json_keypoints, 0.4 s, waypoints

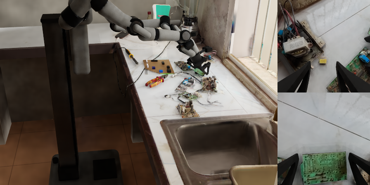R 702 -84 22, 45 21 -87, 43 -90 0, 88. L 690 89 60, 56 -37 -74, -55 -83 -1, 46. Base. Camera 80 -1849 814, 13 88 -45, 99 -15 0
{"right": {"points": [647.6, -109.0, 126.1, 678.5, -35.0, 21.8, 724.8, -132.9, 22.2]}, "left": {"points": [622.3, 133.1, 149.2, 671.6, 61.6, 60.1, 708.0, 116.3, 60.6]}, "base": [0.0, 0.0, 0.000]}

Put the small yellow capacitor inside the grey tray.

{"right": {"points": [647.7, -97.6, 142.3, 677.6, -20.5, 39.6, 725.7, -118.5, 38.1]}, "left": {"points": [623.4, 130.0, 149.7, 676.8, 62.1, 61.3, 708.7, 112.3, 62.0]}}
